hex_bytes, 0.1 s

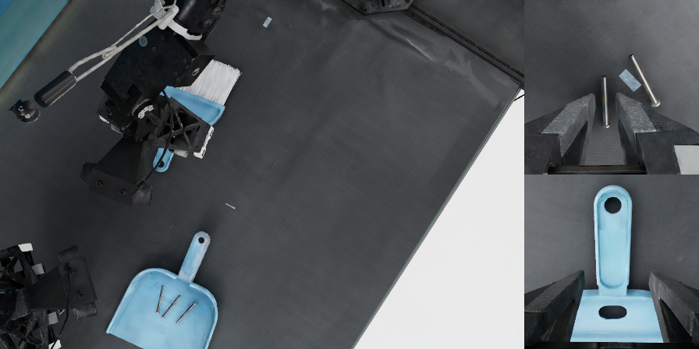R -148 682 142, -2 100 -2, -93 -1 36, 44. L -321 699 -103, 2 100 1, 33 0 -94, 13. Camera 713, 0 99 11, 100 0 0

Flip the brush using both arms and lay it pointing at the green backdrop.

7FE7F981F8008008004D37FE805800800800800C58
